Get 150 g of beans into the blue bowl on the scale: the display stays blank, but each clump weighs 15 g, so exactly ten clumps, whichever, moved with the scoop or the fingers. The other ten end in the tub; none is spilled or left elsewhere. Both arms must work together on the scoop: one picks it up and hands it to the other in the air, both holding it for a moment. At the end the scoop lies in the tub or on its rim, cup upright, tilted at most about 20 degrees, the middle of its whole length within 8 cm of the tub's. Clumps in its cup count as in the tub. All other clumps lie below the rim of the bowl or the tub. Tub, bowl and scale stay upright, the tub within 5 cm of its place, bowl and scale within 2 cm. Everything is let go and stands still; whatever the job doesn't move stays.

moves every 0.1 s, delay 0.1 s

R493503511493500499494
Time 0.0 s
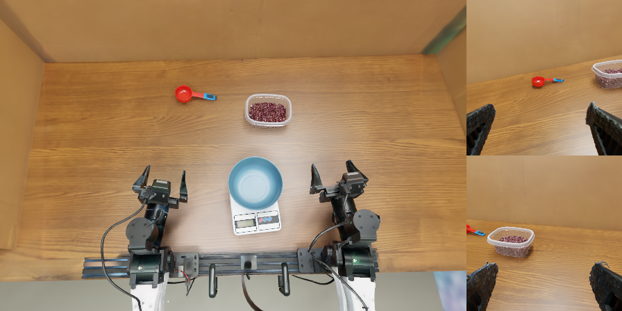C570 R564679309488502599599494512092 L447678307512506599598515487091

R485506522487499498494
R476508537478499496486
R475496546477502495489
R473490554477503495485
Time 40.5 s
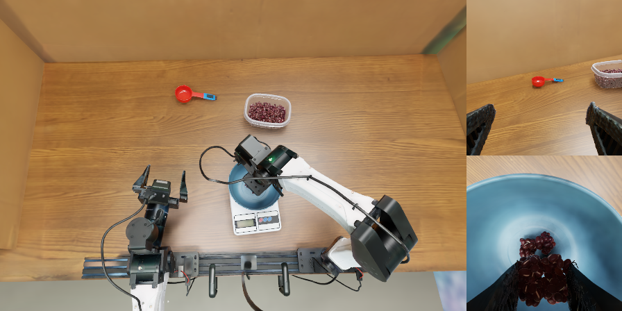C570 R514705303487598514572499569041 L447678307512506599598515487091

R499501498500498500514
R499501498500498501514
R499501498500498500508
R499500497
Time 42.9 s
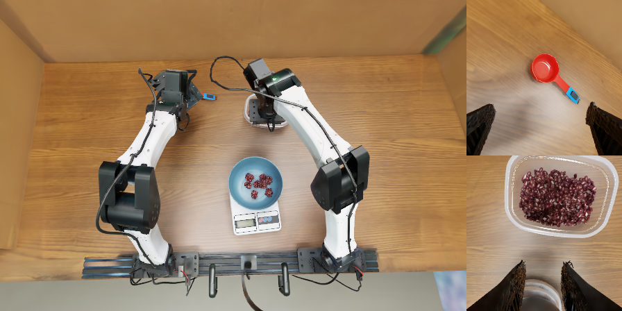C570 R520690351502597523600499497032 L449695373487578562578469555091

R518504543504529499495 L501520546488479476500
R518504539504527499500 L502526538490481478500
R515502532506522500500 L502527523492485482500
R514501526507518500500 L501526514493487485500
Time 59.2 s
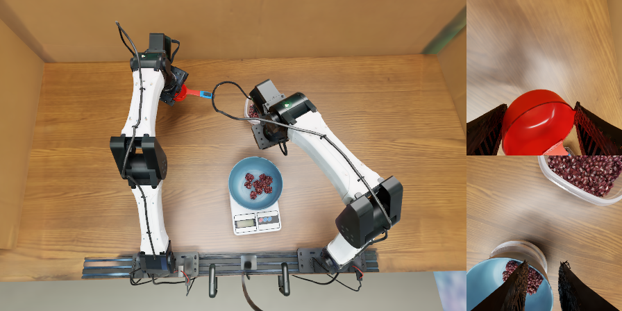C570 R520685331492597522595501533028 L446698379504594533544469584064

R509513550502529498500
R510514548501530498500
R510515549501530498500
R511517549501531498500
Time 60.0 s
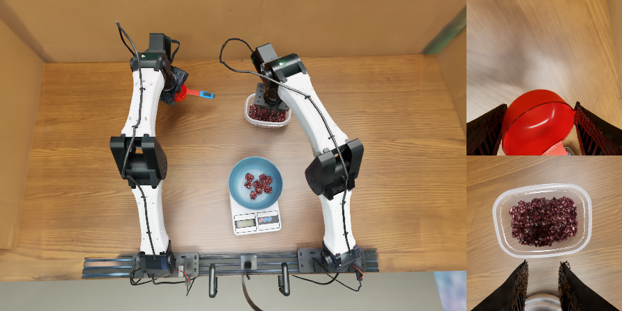C570 R525688361505597525598500478028 L446698379504594533544469584064

R507517528505517499500
R505515517503512498500
R504512511502508498500
R503514508501505498500
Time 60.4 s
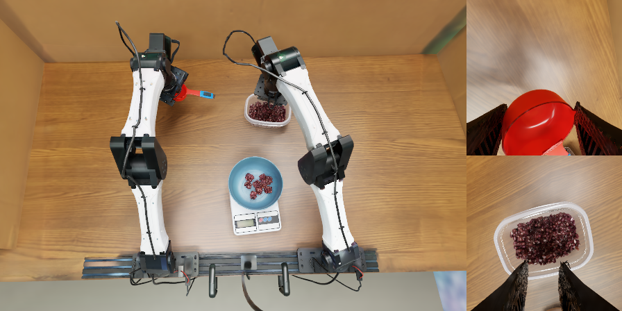C570 R526689367508596528593503464028 L446698379504594533544469584064

R504516506499504497500
R504516504499503497500
R504515504499503497500
R504515504499503497500
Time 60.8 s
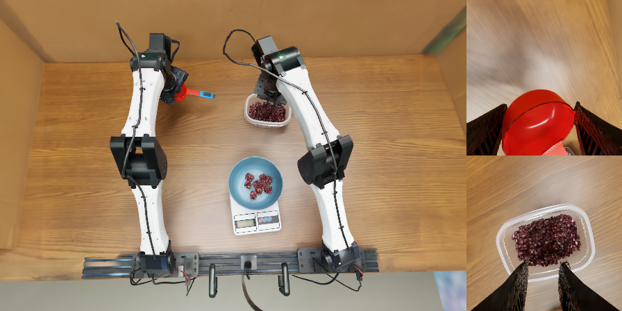C570 R526689368508596528593503463028 L446698379504594533544469584064

R504514504499503497500
R504514504499502497500
R496524506500507497500
R488534507500511497500
R479552508500517498500
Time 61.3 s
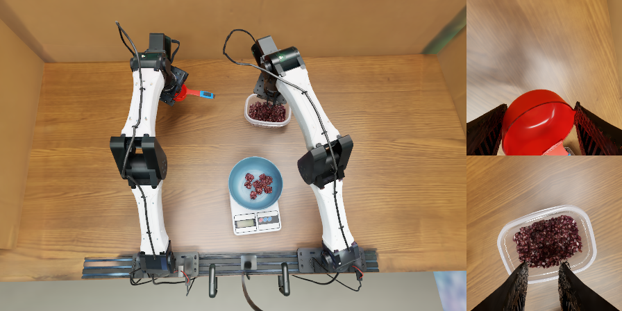C570 R526690369508595530592504460028 L446698379504594533544469584064

R470568507499521498500
R473571502496516497500
R482567500495511496500
R492550503497507496500
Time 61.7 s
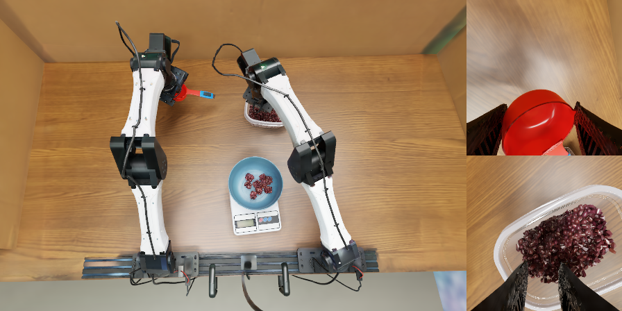C570 R519705370512596526585503447028 L446698379504594533544469584064

R497537503497504495500
R497531502498500496500
R497528502499497496500
R498525499499495496500
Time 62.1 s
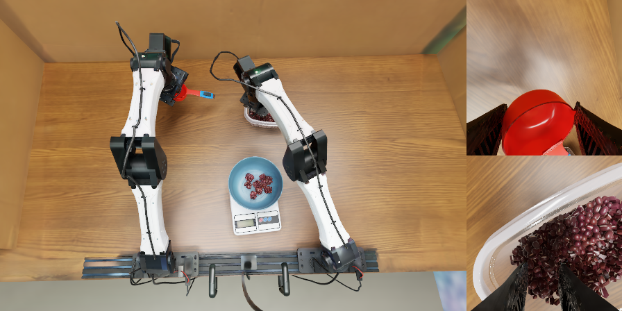C570 R518713371514596523583502444028 L446698379504594533544469584064

R499523496498494496500
R500525495498493496500
R499526495497492496500
R500528494496492496505
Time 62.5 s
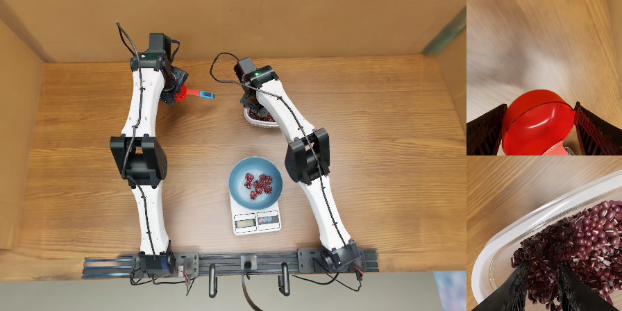C570 R518714372513596526585503448027 L446698379504594533544469584064

R500530494496492496505
R499532493496491497505
R498534493495491497500
R498536492494491497500
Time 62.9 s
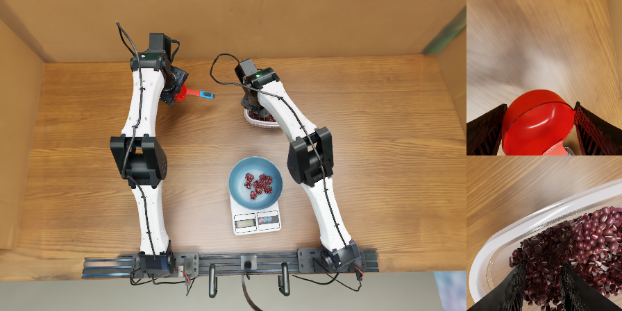C570 R519714372513595529588502453032 L446698379504594533544469584064

R498537492494491497500
R498539491494491498505
R498540491494491498505
R497541490493491498505
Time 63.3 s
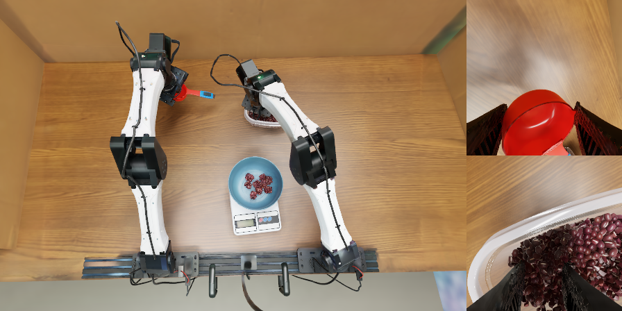C570 R519714372512594531591502460035 L446698379504594533544469584064

R496542490492491498500
R496542490492493498492
R495543490492495499492
R496542489492496499492
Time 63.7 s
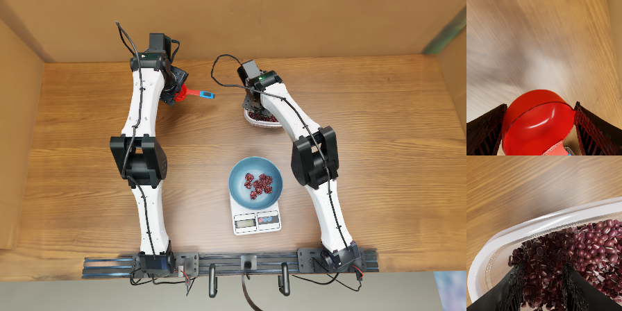C570 R519714373510594533594502465033 L446698379504594533544469584064

R498541488492497498492
R498539488491498497492
R499537488491498497492
R499535489491499497492
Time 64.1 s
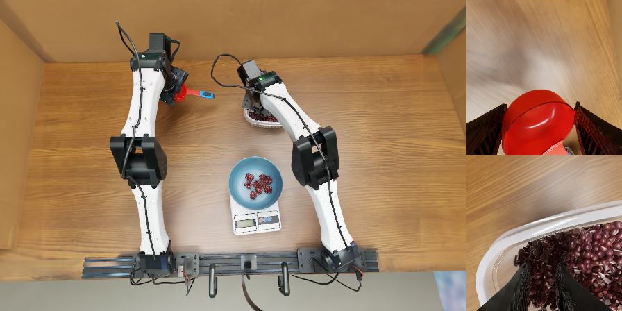C570 R518714373508594533594504467021 L446698379504594533544469584064

R499533491492499497492
R499532492493499497493
R498532493493499497494
R498532493493499497495
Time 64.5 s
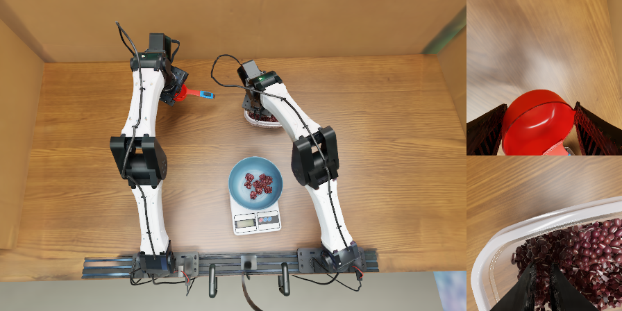C570 R518714372508594532594503467010 L446698379504594533544469584064

R498532494494499498495
R498532494494499498500
R498533493493499497500
R498532493494499497500
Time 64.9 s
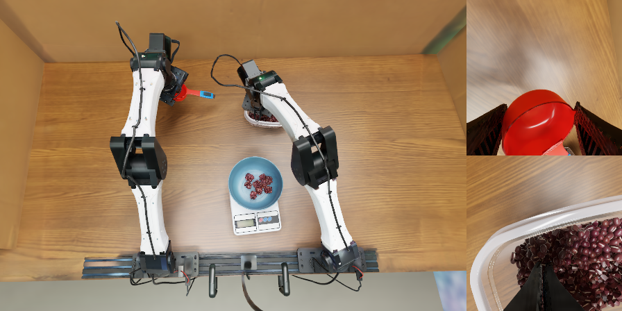C570 R518714372508595531594503467000 L446698379504594533544469584064

R498532493494499498500
R499532492493499497500
R499532492493499497500
R499523496494499498526
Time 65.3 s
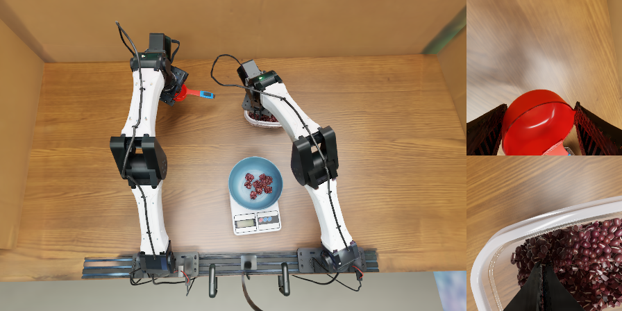C570 R518714372508595531594503467000 L446698379504594533544469584064

R499514500494499498526
R499502501495499498515
R498491504
R512493510503498498500
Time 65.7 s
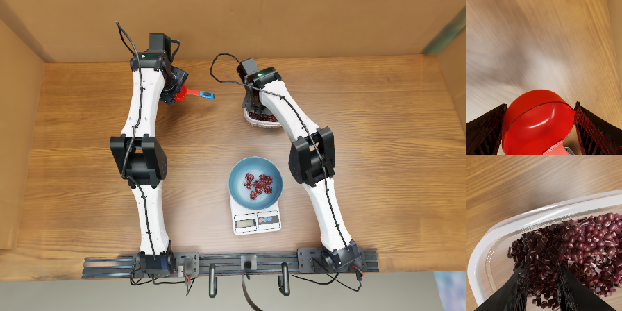C570 R518712370510596526595499468025 L446698379504594533544469584064

R526502516506498498500
R527515510502498497500
R519512505501499497500
R505507503502500498500
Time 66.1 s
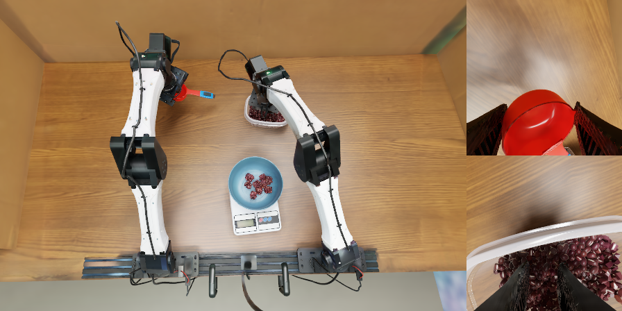C570 R525714374510595528595500468025 L446698379504594533544469584064

R499506500502502498500
R498504500502504498500
R499504500502506498500
R498505500502507498506
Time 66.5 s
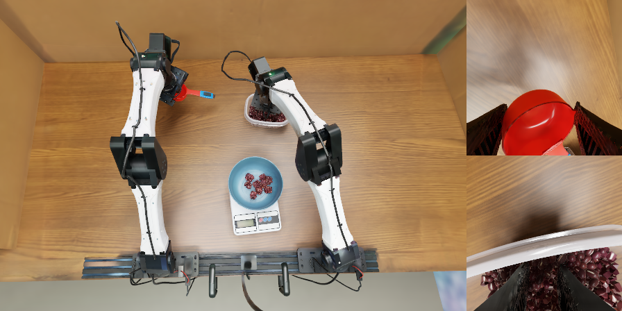C570 R526716374510595528594499467025 L446698379504594533544469584064

R498507499502508498506
R498509498502508498505
R499511498501508497500
R499511497501508497500
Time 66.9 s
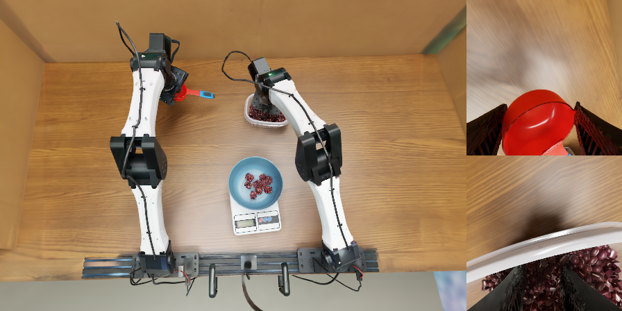C570 R527717374512595528592501461032 L446698379504594533544469584064

R498511498501508497500
R498514497501508497500
R497516496500508496500
R497517496500508496505
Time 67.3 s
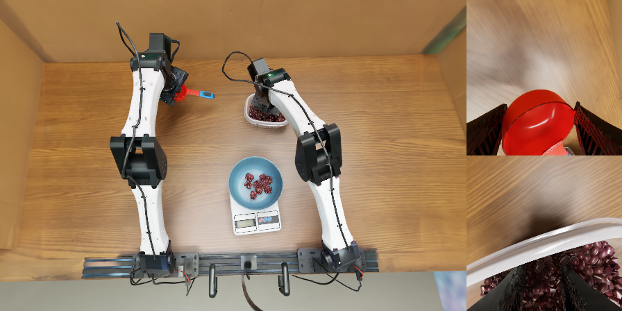C570 R527717374513595529589501454032 L446698379504594533544469584064

R497518496499508496505
R498519496499508496505
R498519497499508496500
R498520498499506496492
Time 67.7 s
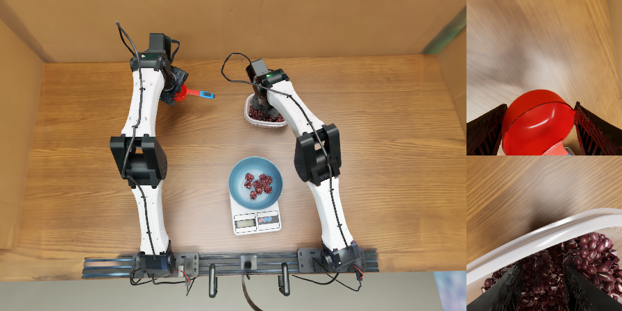C570 R527717374515595528585502448038 L446698379504594533544469584064

R497520499499503496492
R496518499499502496492
R496516499499501496492
R496514500499501496492
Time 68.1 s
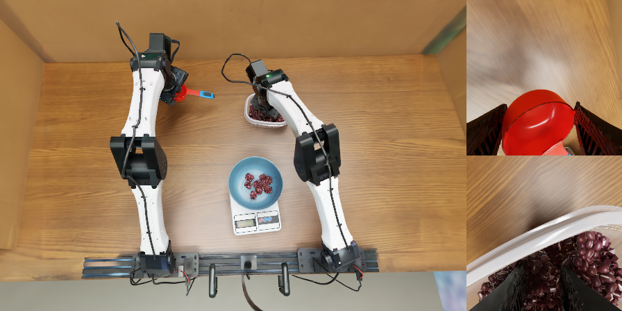C570 R527717374517595528583501445028 L446698379504594533544469584064

R495512500499500497492
R495511501499500497492
R495511501499500497492
R495512501499500497492
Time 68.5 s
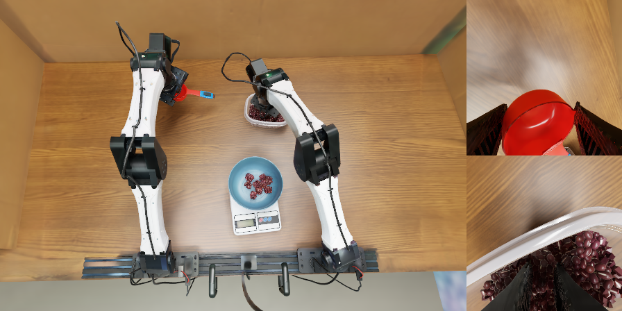C570 R527716374517595527583501445019 L446698379504594533544469584064

R495515501499500497495
R495517500499500496495
R495517499499500496506
R496517499499500496500
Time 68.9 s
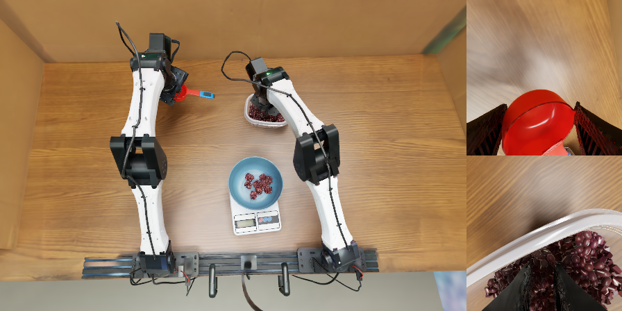C570 R527715374517595527583501445018 L446698379504594533544469584064

R496516499499500497500
R495516499499500497500
R495516499499500496500
R496517499499500496500
R497509499499500497508
R498502499499500497500
R498484500499500497500
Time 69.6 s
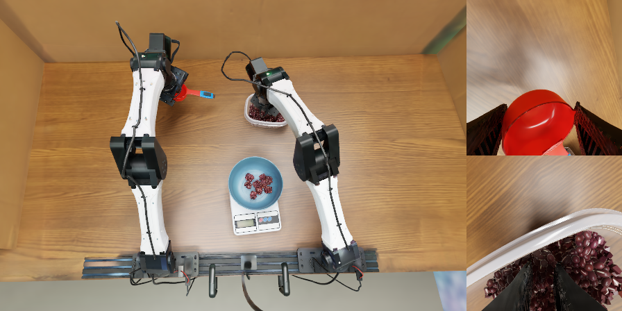C570 R528715373517595527583501445018 L446698379504594533544469584064

R498468502
R495464502502495498500
R494471498501489498500
R493483490498482498500
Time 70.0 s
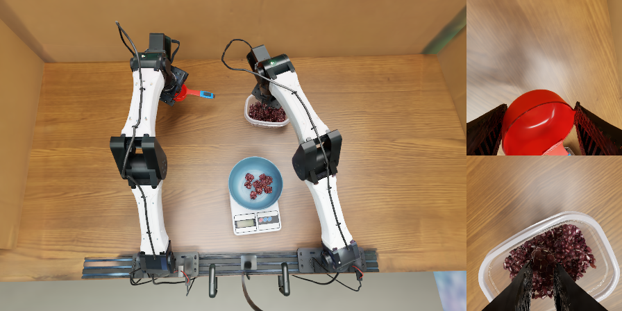C570 R528701372517595527584500446018 L446698379504594533544469584064

R491481487499477499500
R489475483499473500500
R488468481500471501500
R488472482500473501500
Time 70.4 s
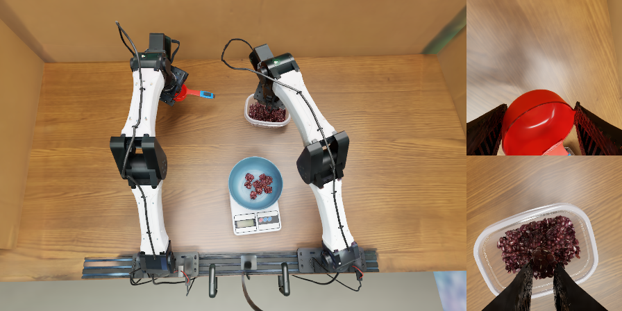C570 R528696367513596526593497464018 L446698379504594533544469584064

R488479483499475501500
R488488487499479501500
R489492489499483501500
R490496493499488500500
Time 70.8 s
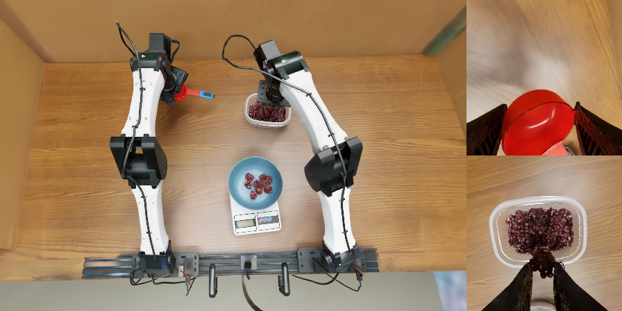C570 R527689363506596527599499485018 L446698379504594533544469584064

R491497497500492500500
R492498498501495500500
R492498498501497501500
R492498498
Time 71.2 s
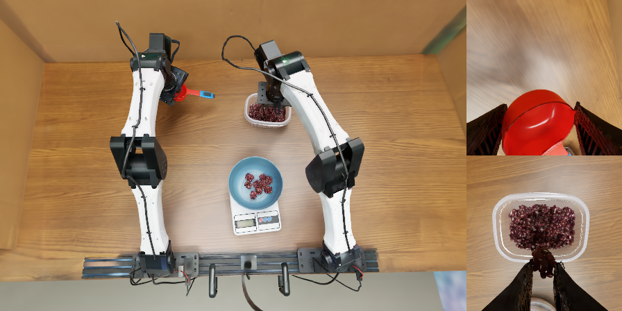C570 R526688362504596527600499492018 L446698379504594533544469584064

R492498498
R493498499
R493498499
R493498499
R490498486500492500500
R486497473500486500500
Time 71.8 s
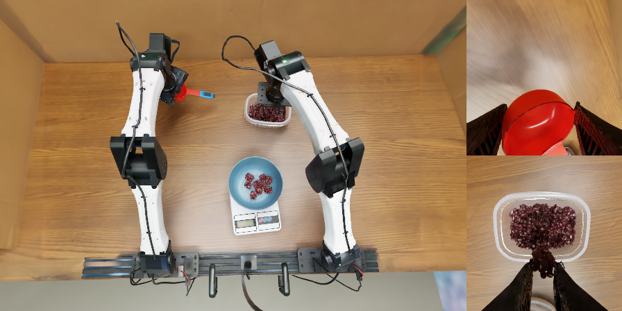C570 R526688361503596526600499492018 L446698379504594533544469584064

R481496455499477500500
R478494444499471500500
R478495440498467499500
R479498441497466499500
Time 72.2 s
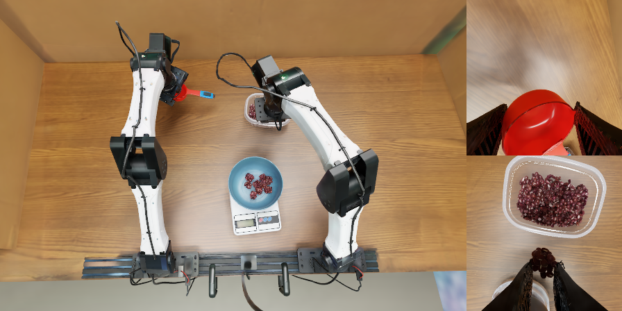C570 R523687347498597525599498513018 L446698379504594533544469584064

R480502441497468499500
R480504439497470499500
R480503436498472500500
R481503436498473500500
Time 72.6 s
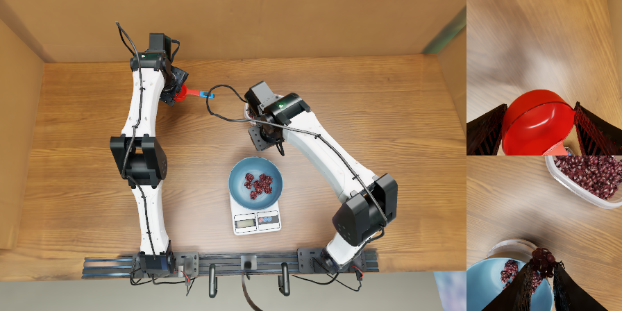C570 R518686326492598520590498544018 L446698379504594533544469584064

R482506436498473500500
R483510437497473500500
R487525451497479500500
R490537465498486500500
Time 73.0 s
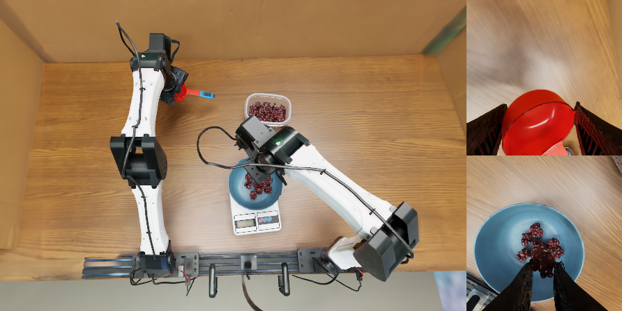C570 R513687305487598516574499567018 L446698379504594533544469584064

R495543480498493499500
R498542487497496498500
R498532493498498498500
R498527495498499498500
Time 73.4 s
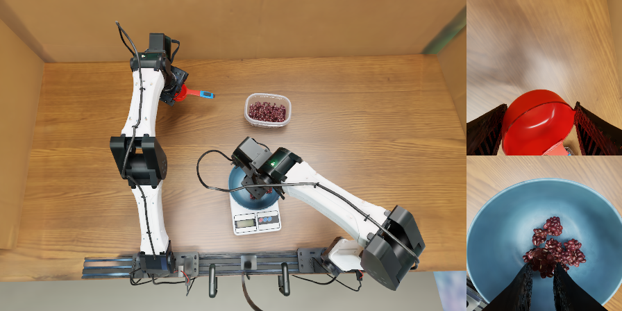C570 R512698299485598515568499573018 L446698379504594533544469584064

R498520495498499498500
R499516495497499498500
R498513496497499498514
R498512496497499498514
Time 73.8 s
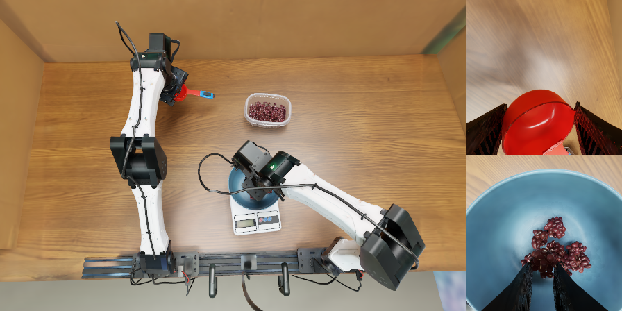C570 R512701299484598515568499573021 L446698379504594533544469584064

R498512496497499498508
R498512496497499498500
R498512496497499498500
R498512496497499498500
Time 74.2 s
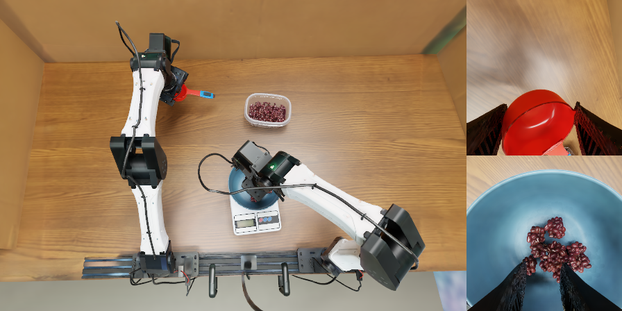C570 R512701299484597516568499573031 L446698379504594533544469584064

R498498496497499498500
R498483496497499498500
R493458501 L505496491500507500500
R484439510502499502500 L509492483500513500500
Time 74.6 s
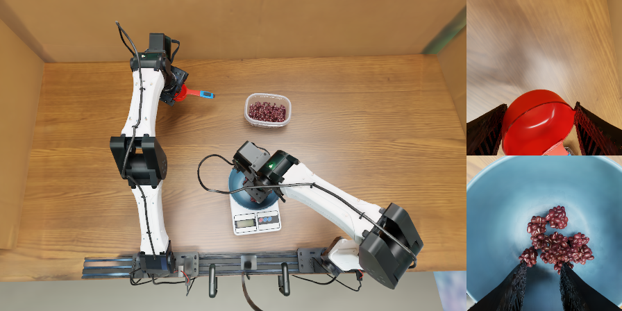C570 R514699297488599511568500574031 L446698378504594533545469584064

R475445518510502509505 L517485470501523500500
R471461522516504515505 L522472464504530499500
R470476523519507517507 L526466458506534499500
R471477524521509519505 L530468456506537499500
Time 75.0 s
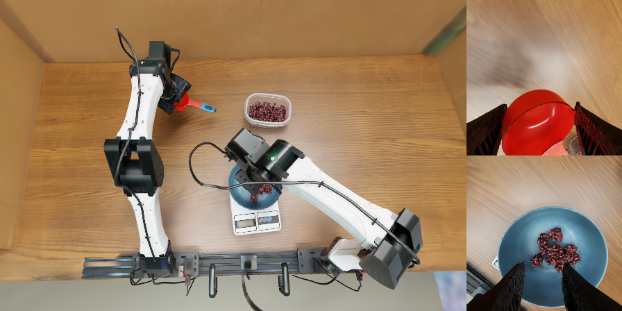C570 R505685302477595521568500573036 L449698369510595528560472575064

R475484524521510518508 L533476452504538499500
R476489525520511517506 L534483451504539499500
R480491523518511514506 L531487454503535498500
R483492521516511512500 L528488458504532498500
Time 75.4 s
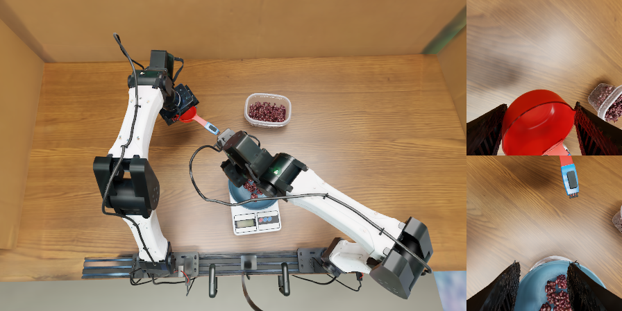C570 R492680311457578545572500569045 L457691355521595524582469549064

R489492517513510510500 L522489466503526498500
R493493514510509507500 L518491471502521499500
R500496508506507503500 L511494481502514499500
R502497505503506501500 L507496487501509499500
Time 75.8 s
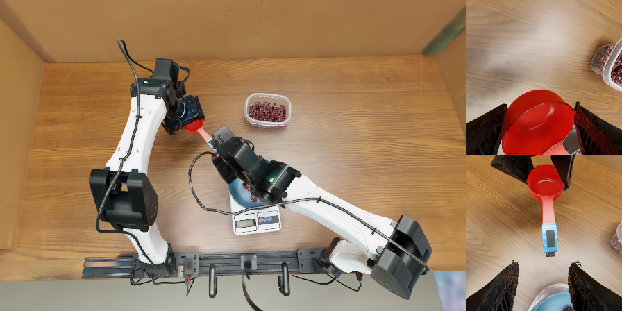C570 R486678316451566557576500565047 L463689346527594520591468527064

R504499503502505500500 L504496491501505499500
R503498503501504501500 L504496492501503499500
R502499502501503500500 L503496492
R502498502501503500500 L503496492
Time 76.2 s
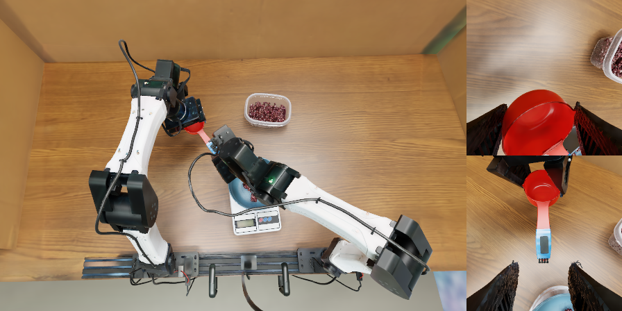C570 R487678317452565559578500563047 L464689346528594519592468523064

R502498502501503501500 L503495493
R502498502501503501500 L503495493
R502498502501503500500 L503495493
R502498502502503500500 L503495493
R502498502502503500500 L503495493
R502498502501503500500 L503496495
R502498502 L503498497
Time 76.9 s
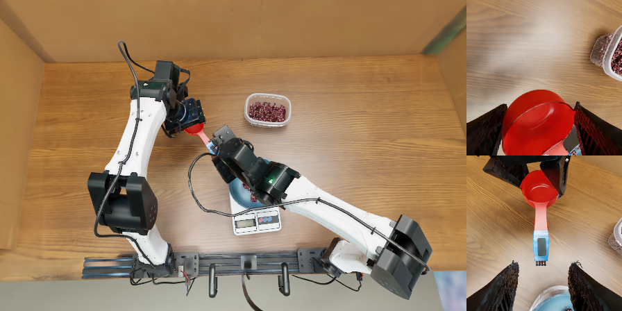C570 R487678317453565559578500563047 L464688344529594520592467522064

R501497502 L502500498
R502497502 L501501499
R501497502
R501497502
R501497502
R501497502
R502498502
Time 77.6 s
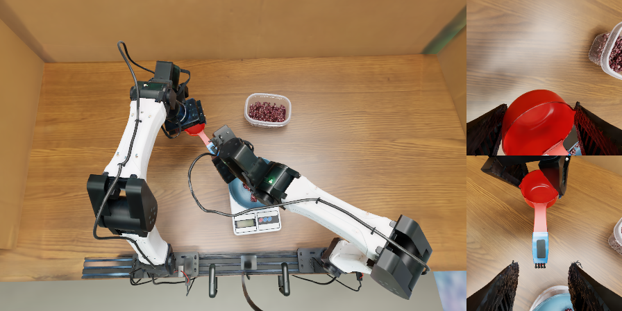C570 R487678317453565559578500563047 L464688344529594520592467521064

R501498502
R501498502
R501498501
R500498501
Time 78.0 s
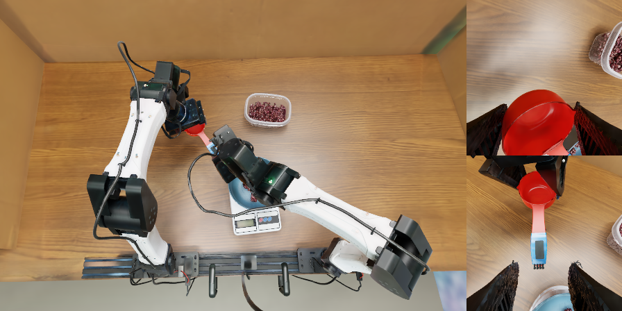C570 R487678317454565560579499562047 L464688344529594519592467521064

R500498501
R495505504501499501500
R489512508
R483523512500497500500
R481535513498496497500
R484532513498496497500
